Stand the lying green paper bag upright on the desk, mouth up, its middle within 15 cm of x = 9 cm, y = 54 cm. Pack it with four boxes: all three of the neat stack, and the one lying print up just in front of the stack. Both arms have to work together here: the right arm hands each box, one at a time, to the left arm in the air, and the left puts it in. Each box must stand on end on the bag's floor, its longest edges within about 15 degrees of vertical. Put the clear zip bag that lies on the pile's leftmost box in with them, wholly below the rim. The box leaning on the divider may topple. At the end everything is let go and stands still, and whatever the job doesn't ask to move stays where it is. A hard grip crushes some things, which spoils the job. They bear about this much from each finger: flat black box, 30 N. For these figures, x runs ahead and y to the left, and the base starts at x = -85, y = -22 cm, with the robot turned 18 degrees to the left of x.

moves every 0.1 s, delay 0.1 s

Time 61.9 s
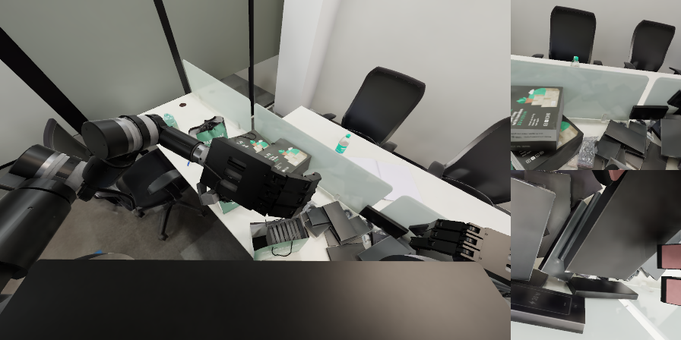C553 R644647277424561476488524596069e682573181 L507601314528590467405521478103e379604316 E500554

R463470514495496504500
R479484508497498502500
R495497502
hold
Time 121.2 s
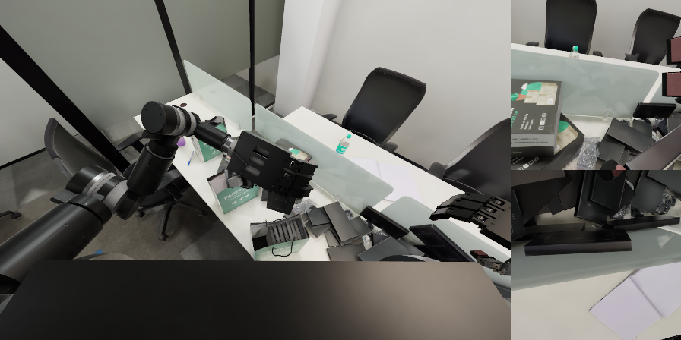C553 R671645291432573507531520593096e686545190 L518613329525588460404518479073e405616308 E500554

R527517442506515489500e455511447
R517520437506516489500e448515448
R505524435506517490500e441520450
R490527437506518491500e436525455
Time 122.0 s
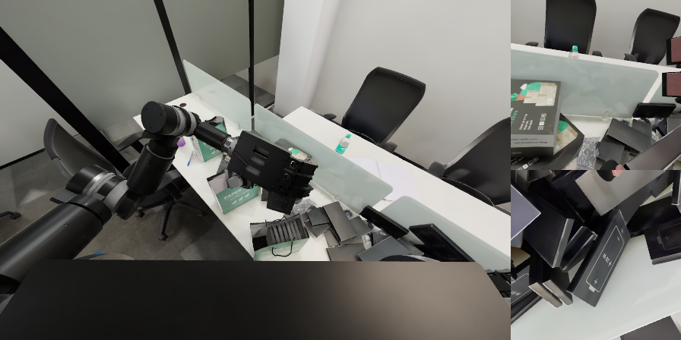C553 R671665243471584545572488569096e639561153 L518613329525588460404518479073e405616308 E500554

R439524482504514498500e434526492
R438519492504513499500e440523498
R441515500504512500500e447520502
R447510505503510500500e455516505
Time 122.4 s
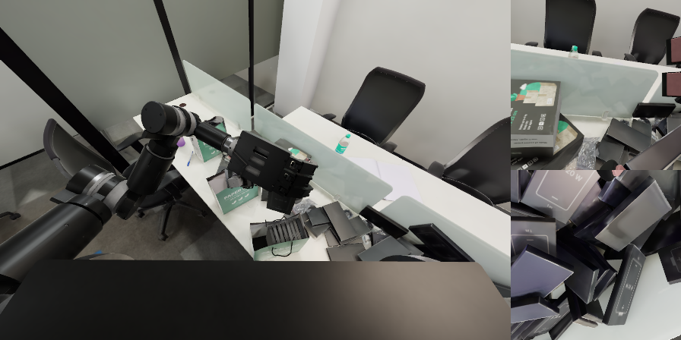C553 R646674236485582555583480552096e613572149 L518613329525588460404518479073e405616308 E500554

R456506507502507500500e464512506
R467503507502505501500e474508505
R481501505501503501500e485505503
R493501502e494502502
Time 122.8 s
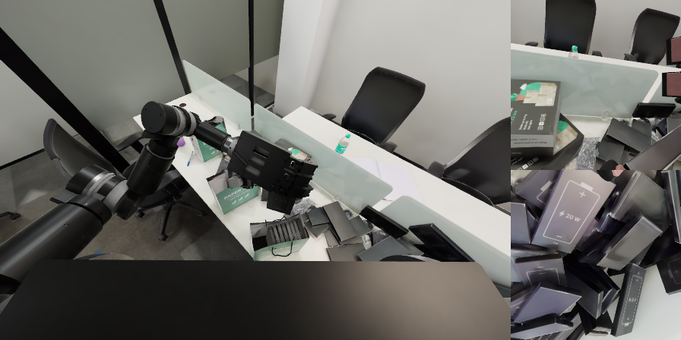C553 R630676238490580559588479543096e599577150 L518613329525588460404518479073e405616308 E500554

hold
hold
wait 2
L496502507500497501500e497502499
L486508526499489501500e489510494
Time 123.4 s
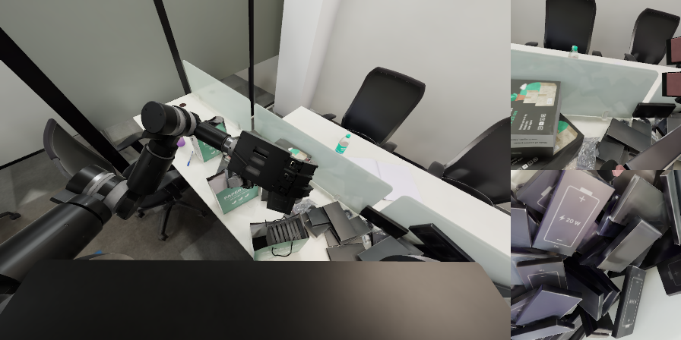C553 R629676238490580559588479543096e598577150 L518613329525588460404518478073e404617307 E500554

L470514549498478500500e479522486
L452519565497470499500e470530479
L435522572496465499500e465532474
L423522569497464499500e465530471
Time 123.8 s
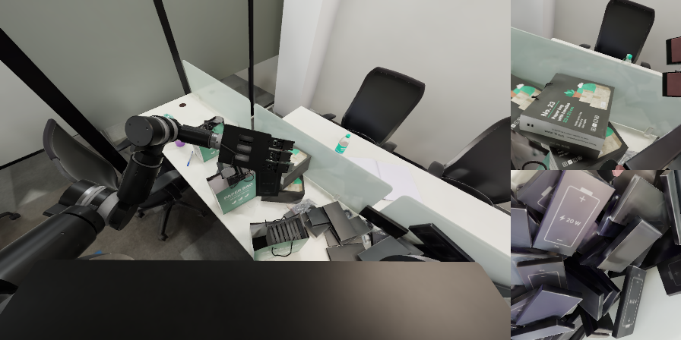C553 R629676238490580559588479543096e598577151 L501619351538587469418516445073e396625301 E500554

L421519558499468499500e468526471
L431514542500475500500e474519475
L455508523500484500500e484511484
L483503508500494500500e493504493
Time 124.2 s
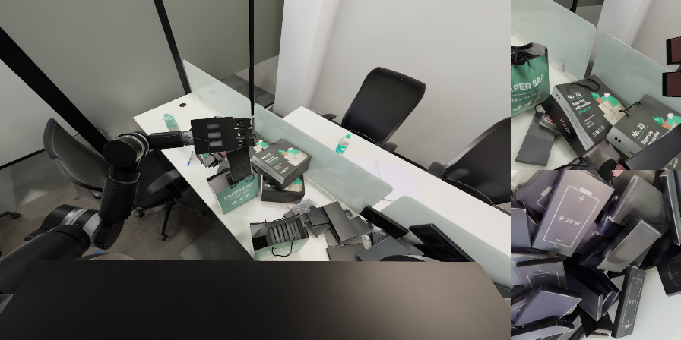C553 R629676238490580559588479543096e598577151 L472625372549586486449516416073e384635290 E500554

L497501501
hold
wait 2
L500508501e500502497
L501526503e500507490
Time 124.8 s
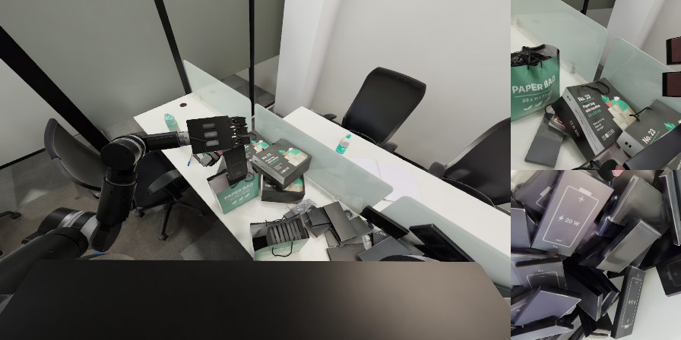C553 R629676238490580559588479543096e598577151 L469626374550586488451516414073e383636288 E500554

L501547504499501500500e500512483
L501558502e499514480
L500554500e499513480
L499537499e500508486
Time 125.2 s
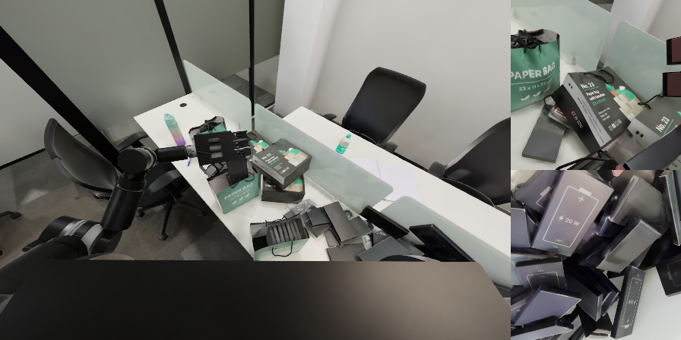C553 R629676238490580559588479543096e598577151 L469646375549586488450516415073e382640282 E500554

L499515499e500504494
L500503499
hold
hold
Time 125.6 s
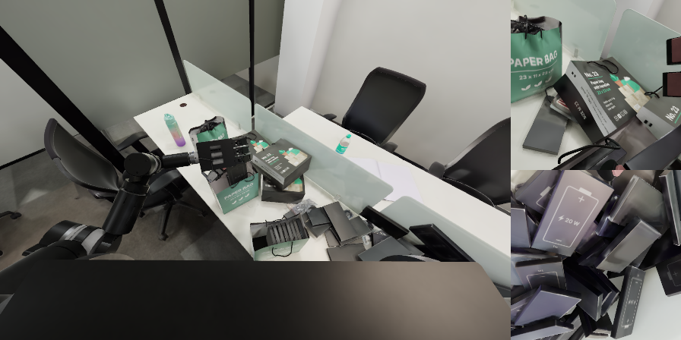C553 R629676238490580559588479543096e598577151 L469652375549586487450515415073e383642279 E500554

hold
L500507501e501501498
L500525503e503503494
L499545504e505505491
L499555502e506506490
L499552499e506505491
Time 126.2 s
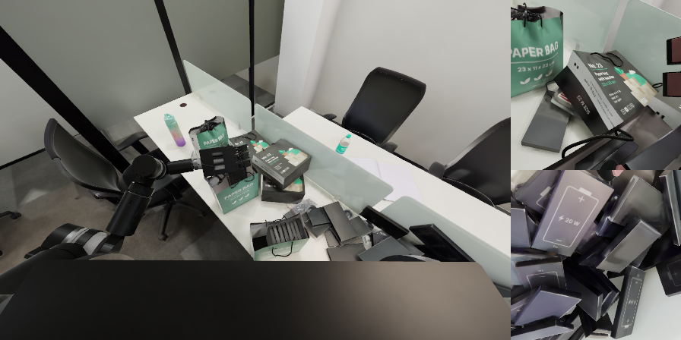C553 R629676238490580559588479543096e598577151 L469665377549586488450516415073e384643277 E500554

L499535498e504503494
L499514498e501501497
L500502499
hold
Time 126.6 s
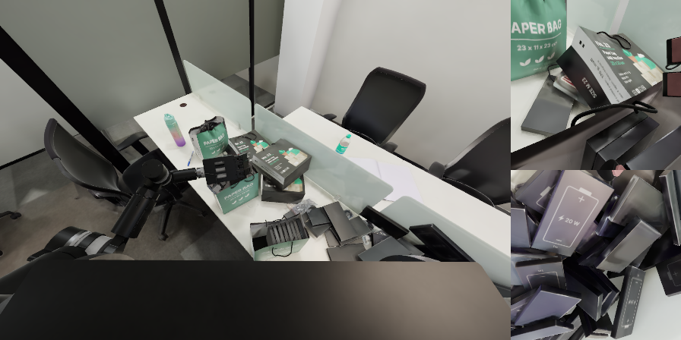C553 R629676238490580559588479543096e598577151 L468677376549586487450515415073e386645275 E500554

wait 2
L500501500
L500502500
L500503500
L500503500
L500502500
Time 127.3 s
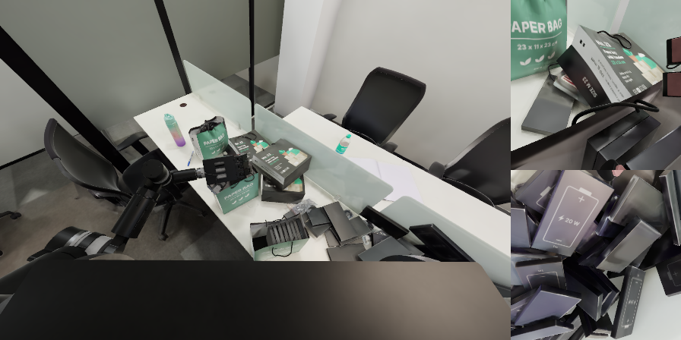C553 R629676238490580559588479543096e598577151 L468678377549586487450515415073e386645275 E500554

L500502500
L500502501
L500502501
L500502500
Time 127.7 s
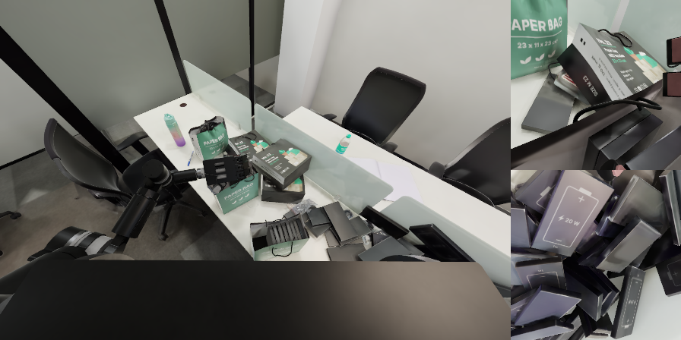C553 R629676238490580559588479543096e598577151 L468679377549586487450515415073e386645275 E500554

L500502500
L500503500
L501503500
L501502500
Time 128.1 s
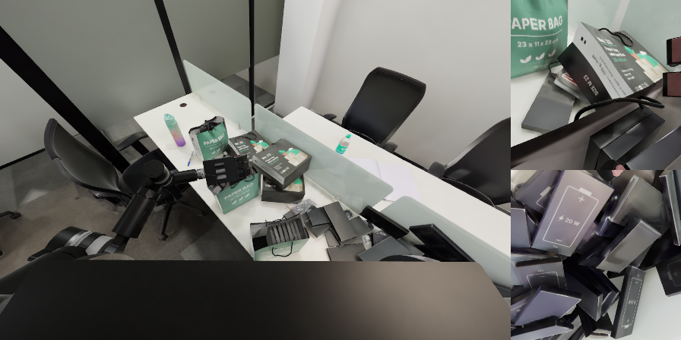C553 R629676238490580559588479543096e598577151 L468680377549586487450515415073e386645275 E500554

L500502500
L500502500
L500502500
hold
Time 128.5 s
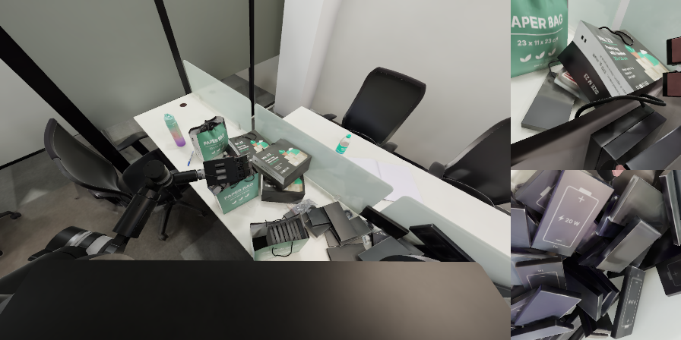C553 R629676238490580559588479543096e598577151 L468681377549586487450515415073e386645275 E500554

hold
hold
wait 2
L500500500500500500520
L500500500500500500520
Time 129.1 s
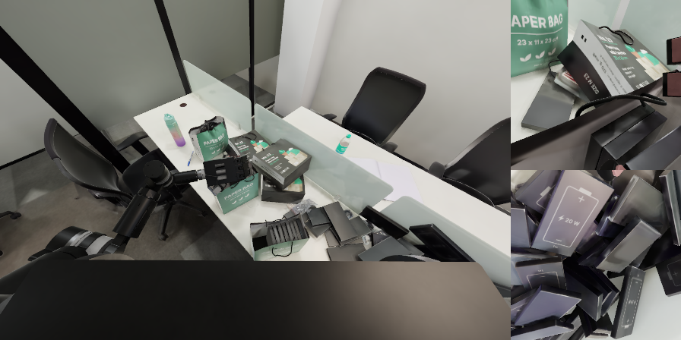C553 R629676238490580559588479543096e598577151 L468681377549586487450515415080e386645275 E500554

L500490500500500500506
L500480500
L500464501
L500452502
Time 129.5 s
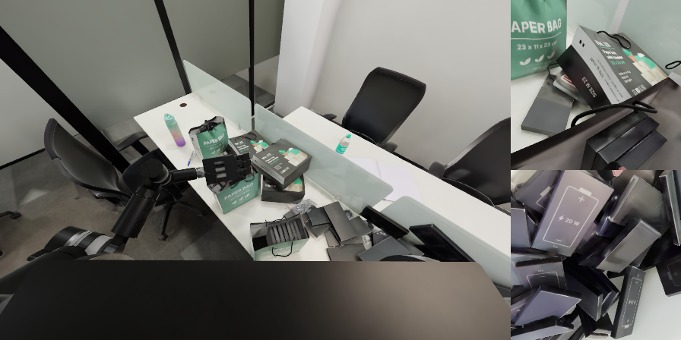C553 R629676238490580559588479543096e598577151 L468675376550586486450515415092e385644275 E500554

L499470502
L499492502
hold
hold
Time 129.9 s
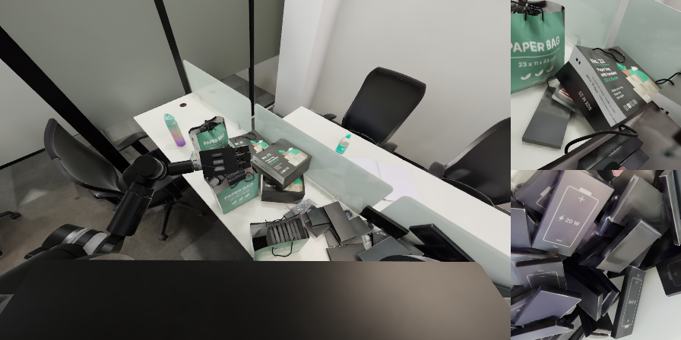C553 R629676238490580559588479543096e598577151 L468665377549586487450515415092e384643277 E500554

hold
L508485486500505500511
L516471472499511500511
L519467469499513500500
L519467469499512500500
L519467469499512500500
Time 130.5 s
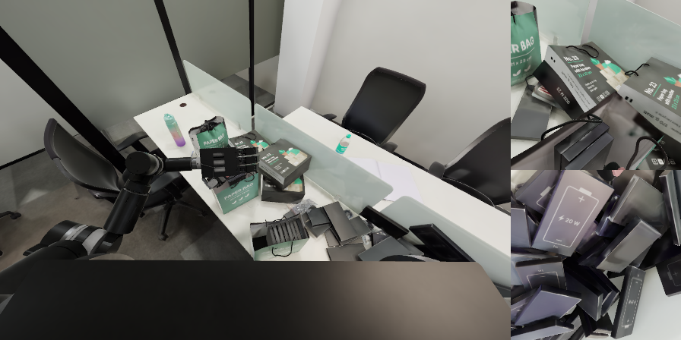C553 R629676238490580559588479543096e598577151 L475654365547585477438514423103e383642280 E500554

L519467469500513500500
L519467469500512500500
L519467468499512500500
L519467468499513500500
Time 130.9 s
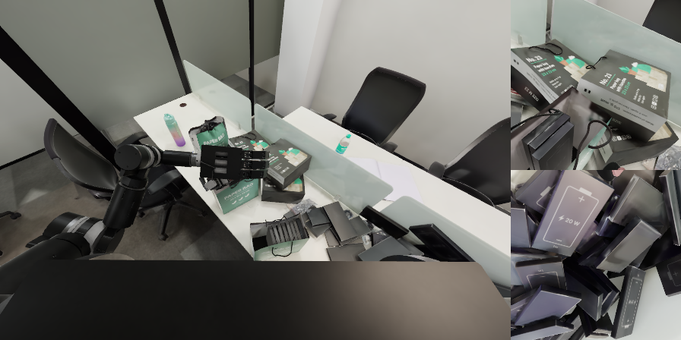C553 R629676238490580559588479543096e598577151 L483640352542585467425512436103e385638286 E500554

L520466469499513499500
L520466469499512499500
L519467469499512500500
L520467469500513500500
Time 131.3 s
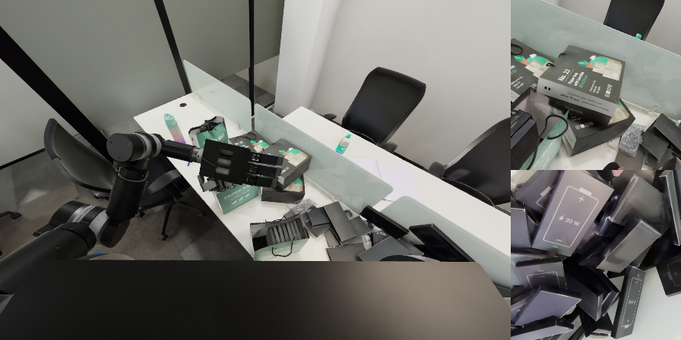C553 R629676238490580559588479543096e598577151 L492626338535584458414511451103e390633293 E500554

L520466468499513500500
L520467468499513500500
L520467468499513500500
L520467468499512500500
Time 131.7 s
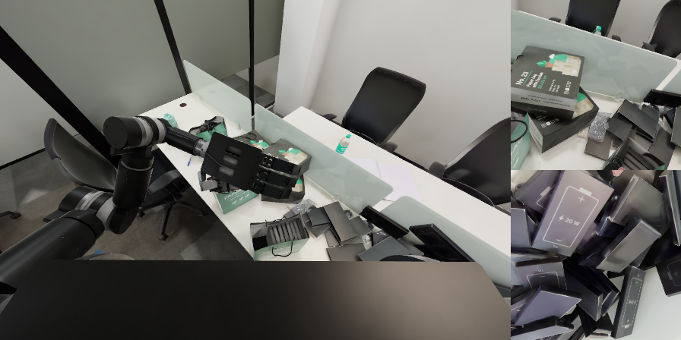C553 R629676238490580559588479543096e598577151 L501612324526583450406510468103e398625301 E500554

L520466468499512499500
L511481482500507499500
L503495496
hold
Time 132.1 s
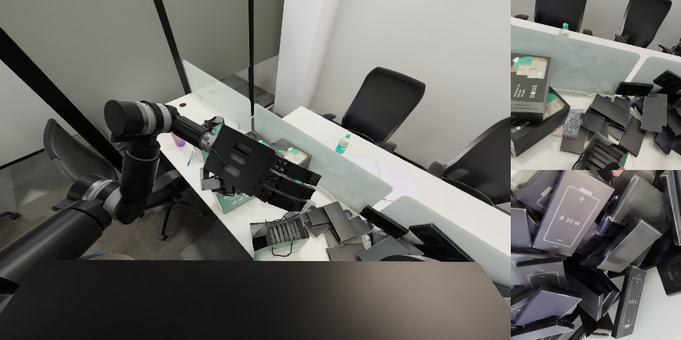C553 R629676238490580559588479543096e598577151 L507602314520582447403511481103e405619305 E500554

hold
R502503498e501503500
R506513492e505510501
R513525486e511519502
R520535481500499501500e517527503
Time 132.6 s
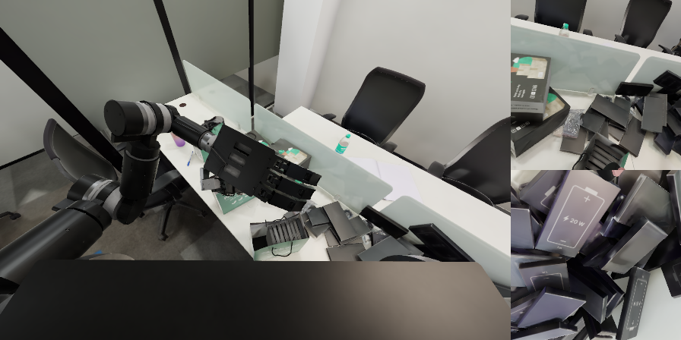C553 R631680235490580559588480543096e600580151 L507602314520582447403511481103e405619305 E500554

R526540479e521532505
R532542478e523535508
R536541479e523536511
R537537481e523534512
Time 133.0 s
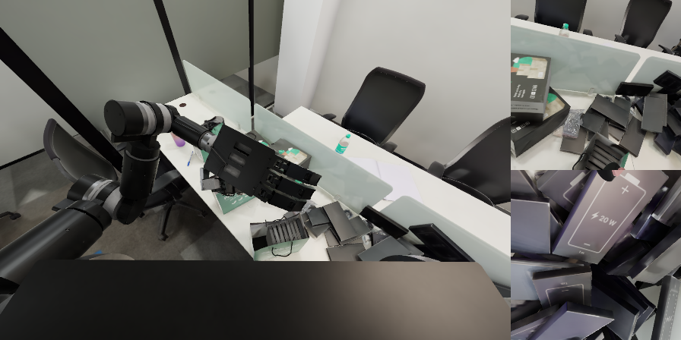C553 R643697226489580559588481544096e608593154 L507602314520582447403511481103e405619305 E500554

R536531484500501499500e522531513
R533525488e519526512
R526518492e514519510
R516510495500501499500e509511506
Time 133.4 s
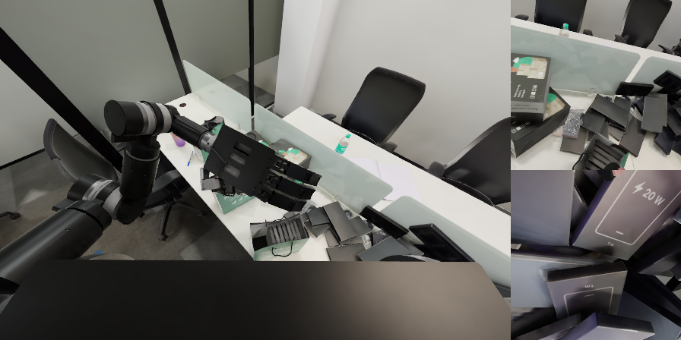C553 R657710220490580559588480543096e616605159 L507602314520582447403511481103e405619305 E500554

R506503498e503504502
hold
hold
hold
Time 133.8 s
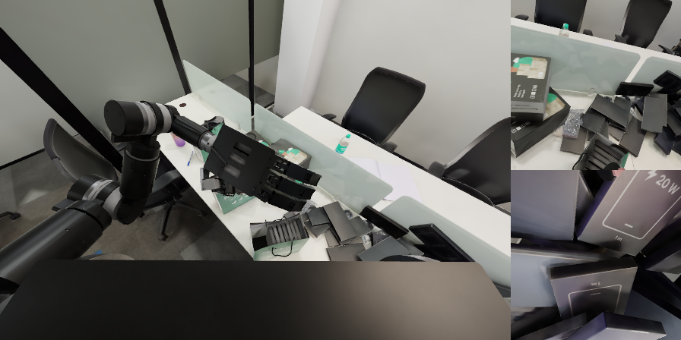C553 R660711219491580559588479542096e618608160 L507602314520582447403511481103e405619305 E500554

hold
R500501501
R500502501
R500502500
R500502500
R500503500
R501503501
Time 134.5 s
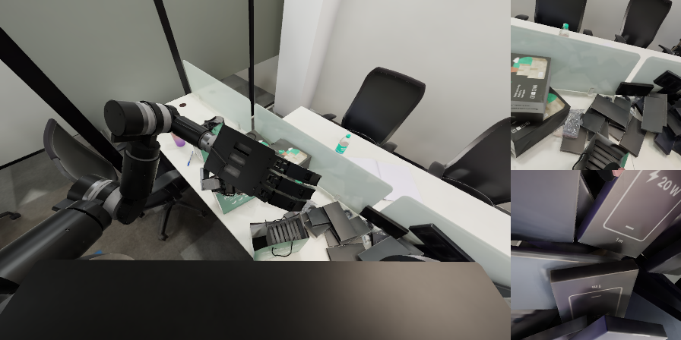C553 R660712219491580559588479542096e618609161 L507602314520582447403511481103e405619305 E500554

R501502501
R500502500
R500503500
R501503501
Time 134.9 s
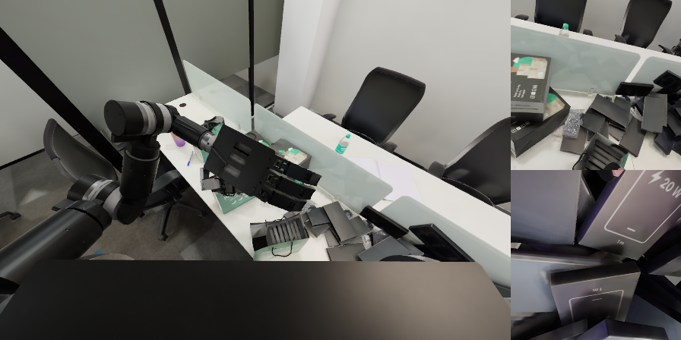C553 R660713220491580559588479542096e618610162 L507602314520582447403511481103e405619305 E500554

R501502501
R500500500
hold
hold
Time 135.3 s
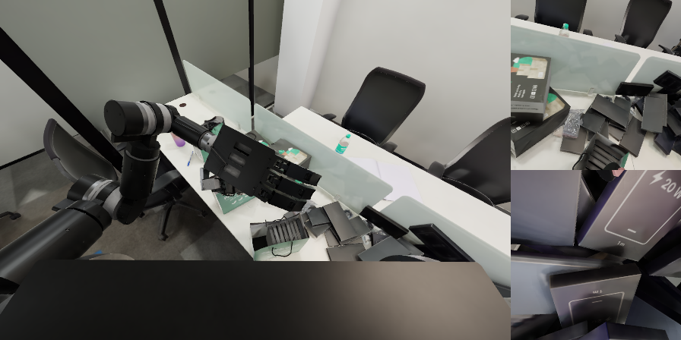C553 R660714220491580559588479542096e618610162 L507602314520582447403511481103e405619305 E500554

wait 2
R501501500
R501502500
R501502500
R500500500
R500500500
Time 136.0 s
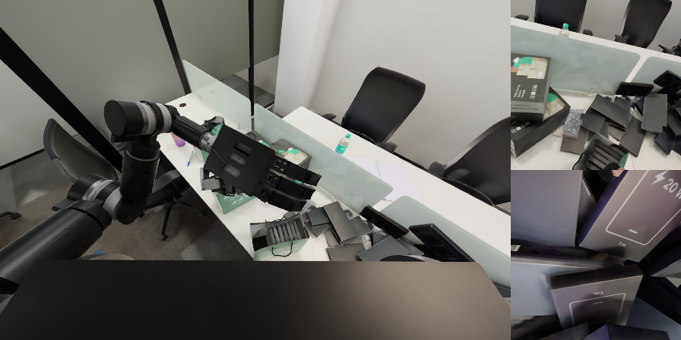C553 R660714220491580559588479542096e618611162 L507602314520582447403511481103e405619305 E500554

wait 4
R500500499
R499500498
R498500498
R499501499501500501500
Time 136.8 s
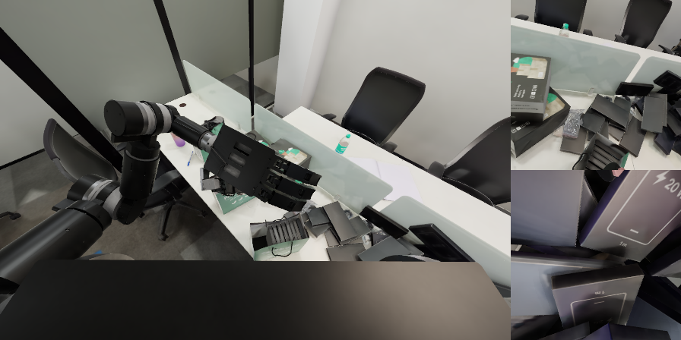C553 R660714219491580559588479542096e618611162 L507602314520582447403511481103e405619305 E500554

R499502499
R500502500
R500502500
R500502500
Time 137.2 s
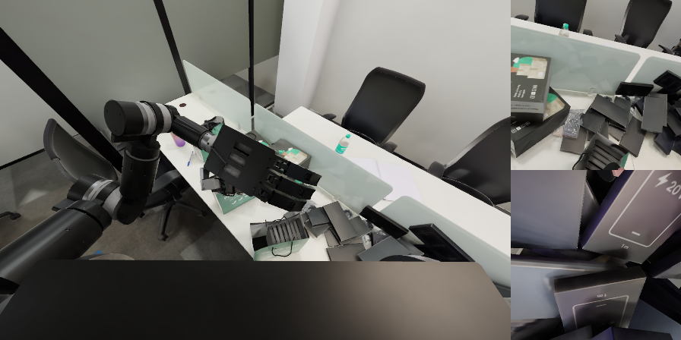C553 R660715219490580560589480542096e619612163 L507602314520582447403511481103e405619305 E500554

R500502500
R500502500
R500503500
hold
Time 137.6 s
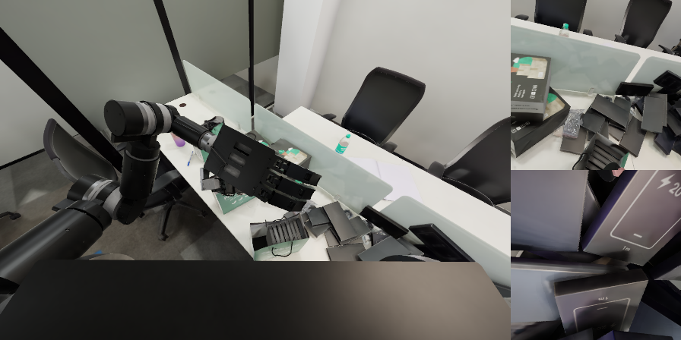C553 R660716219490580560589480542096e619613164 L507602314520582447403511481103e405619305 E500554

hold
hold
hold
hold
R500499500500500500472
